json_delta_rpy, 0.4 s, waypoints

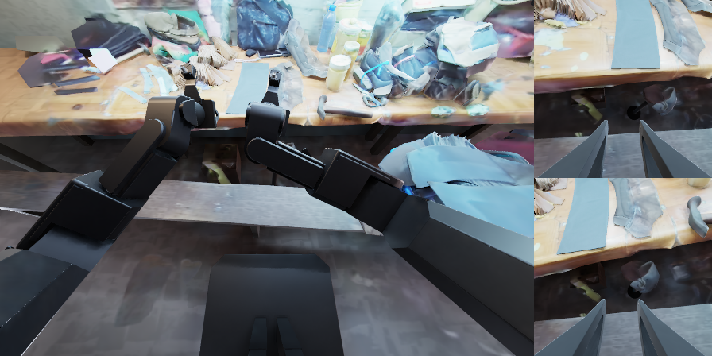R 608 17 121, 74 -5 -67, -17 -98 -11, 34. L 626 188 122, 72 -16 -67, -13 -99 11, 33. Base. Camera 218 27 468, 49 -1 -87, -1 -100 1

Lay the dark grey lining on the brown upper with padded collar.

{"right": {"position": {"x": 0.1, "y": 0.0, "z": 0.1}, "rotation": {"roll": 0.0, "pitch": -0.1, "yaw": 0.1}, "grip": 0.33}, "left": {"position": {"x": 0.0, "y": 0.0, "z": 0.1}, "rotation": {"roll": 0.0, "pitch": -0.1, "yaw": 0.0}, "grip": 0.34}, "base": {"forward": 20.0, "left": 1.1, "turn_left": 0.0}}
